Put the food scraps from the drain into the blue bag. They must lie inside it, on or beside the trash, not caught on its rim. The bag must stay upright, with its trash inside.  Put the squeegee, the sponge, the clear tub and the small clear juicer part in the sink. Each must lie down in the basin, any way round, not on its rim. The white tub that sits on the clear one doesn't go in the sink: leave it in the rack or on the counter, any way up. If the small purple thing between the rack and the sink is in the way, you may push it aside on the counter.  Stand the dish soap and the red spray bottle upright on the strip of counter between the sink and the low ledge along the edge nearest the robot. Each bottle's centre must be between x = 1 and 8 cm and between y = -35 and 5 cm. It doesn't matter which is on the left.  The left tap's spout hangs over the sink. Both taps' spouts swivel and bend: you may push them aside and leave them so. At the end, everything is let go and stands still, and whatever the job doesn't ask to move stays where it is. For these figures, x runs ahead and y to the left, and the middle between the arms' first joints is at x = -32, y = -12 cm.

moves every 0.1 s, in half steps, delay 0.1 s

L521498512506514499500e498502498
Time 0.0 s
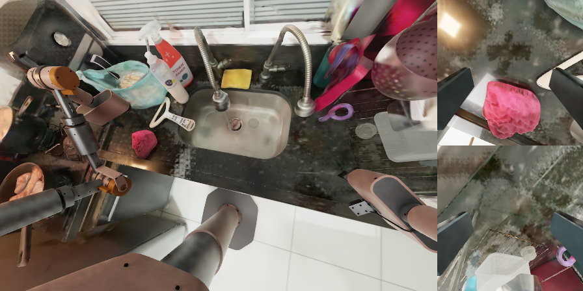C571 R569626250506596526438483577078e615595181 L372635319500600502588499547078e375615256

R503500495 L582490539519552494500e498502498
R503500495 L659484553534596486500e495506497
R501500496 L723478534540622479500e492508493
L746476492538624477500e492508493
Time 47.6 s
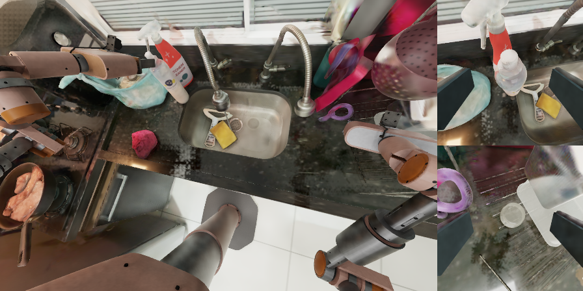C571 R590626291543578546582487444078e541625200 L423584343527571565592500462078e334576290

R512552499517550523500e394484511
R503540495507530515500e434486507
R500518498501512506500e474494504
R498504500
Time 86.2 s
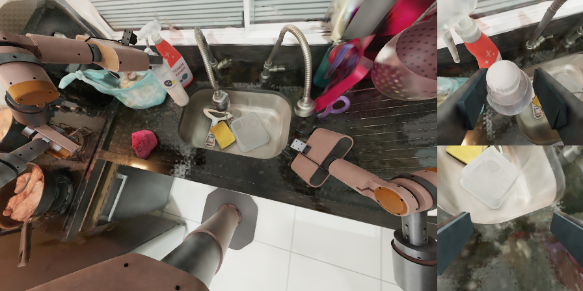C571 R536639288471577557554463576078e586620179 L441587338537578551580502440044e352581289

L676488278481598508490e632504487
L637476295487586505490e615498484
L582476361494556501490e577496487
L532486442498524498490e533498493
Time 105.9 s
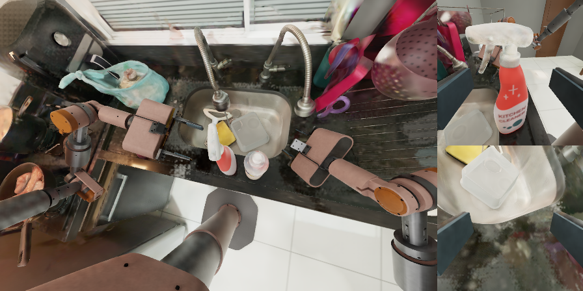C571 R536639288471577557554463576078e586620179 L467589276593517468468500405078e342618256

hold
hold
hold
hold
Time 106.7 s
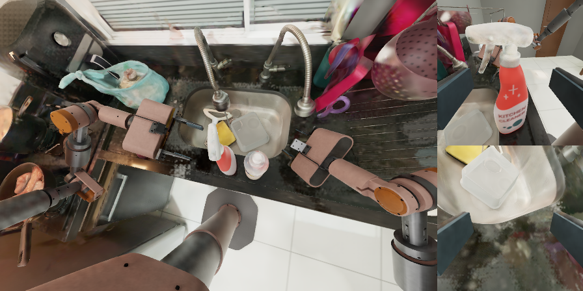C571 R536639288471577557554463576078e586620179 L467590276593517468468500405078e342618256

hold
hold
hold
hold
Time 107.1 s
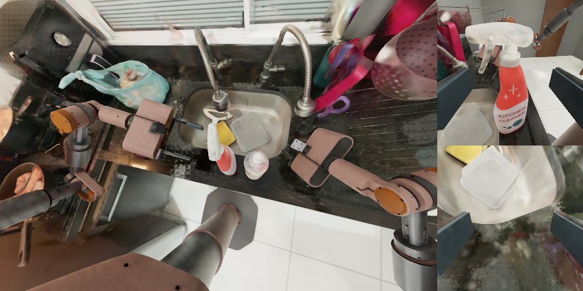C571 R536639288471577557554463576078e586620179 L467590276593517468468500405078e342618256

done
